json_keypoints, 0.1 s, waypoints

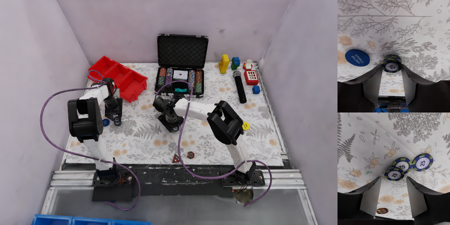R 267 8 21, 22 4 -97, 64 -76 12, 49. L 322 333 35, 9 1 -100, 8 -100 0, 38. Camera -184 24 935, 51 2 -86, 0 -100 -2
{"right": {"points": [240.7, 3.9, 138.1, 245.0, 34.6, 17.1, 289.2, -18.0, 25.1]}, "left": {"points": [310.9, 331.6, 154.2, 324.7, 303.7, 34.7, 319.9, 361.7, 34.8]}}

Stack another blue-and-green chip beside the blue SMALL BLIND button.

{"right": {"points": [242.5, 5.8, 135.2, 248.6, 38.2, 14.7, 291.9, -15.8, 22.4]}, "left": {"points": [306.6, 329.6, 148.6, 316.1, 308.0, 28.6, 312.0, 355.1, 29.1]}}
